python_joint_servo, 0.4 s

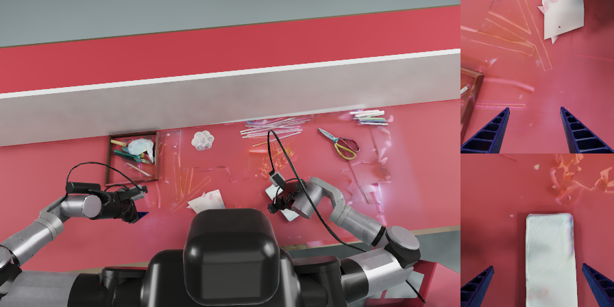R joints -22 -65 41 -120 -50 62 -72, 311 -227 66, 27 23 -94, 57 -82 -3, 103. L joints -14 97 -41 -114 112 34 153, 287 300 137, 19 -47 -86, -93 -36 0, 62. Camera 45 -28 1230, 37 -1 -93, -4 -100 -1
right.servo_j([-0.384, -1.137, 0.716, -2.095, -0.868, 1.085, -1.254])
right.gripper.move(0.103)
left.servo_j([-0.241, 1.697, -0.715, -1.986, 1.959, 0.586, 2.673])
left.gripper.move(0.062)

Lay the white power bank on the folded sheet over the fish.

right.servo_j([-0.336, -1.187, 0.705, -2.111, -0.859, 1.048, -1.262])
left.gripper.move(0.063)
